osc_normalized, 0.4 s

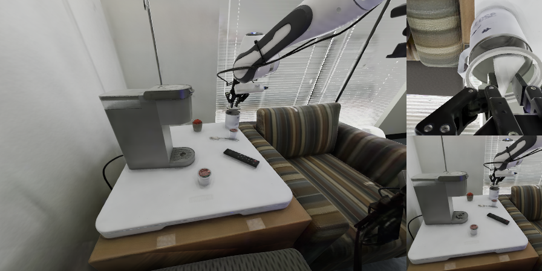R 834 -223 141, 31 -20 -93, 56 83 0, 25. Camera 393 409 375, 65 -57 -50, -67 -75 -2

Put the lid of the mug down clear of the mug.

[-0.120, 0.129, 0.001, 0.008, 0.003, 0.041, 1.00]
